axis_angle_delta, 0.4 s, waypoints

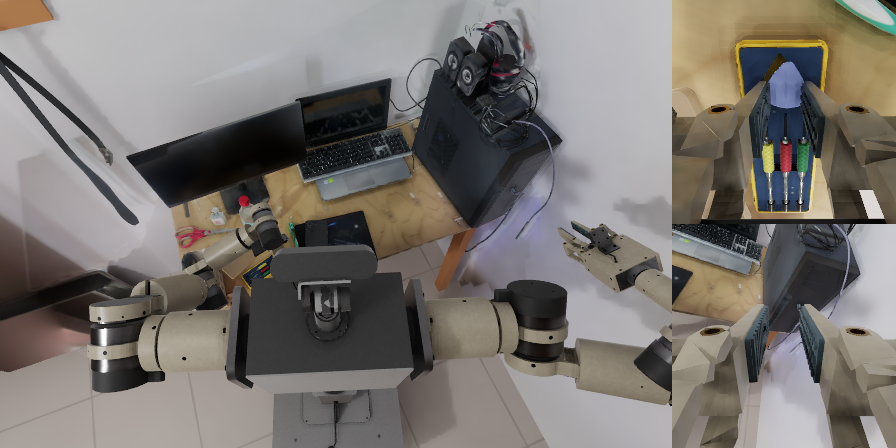R 174 -517 509, 79 4 -62, 31 -88 35, 21. L 362 176 27, 0 0 -100, -81 -58 0, 21. Camera -188 -18 1236, 49 -1 -87, -5 -100 -2

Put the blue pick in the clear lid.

right gripper: 2.0
left position: -0.1 0.1 2.0; gripper: 0.0
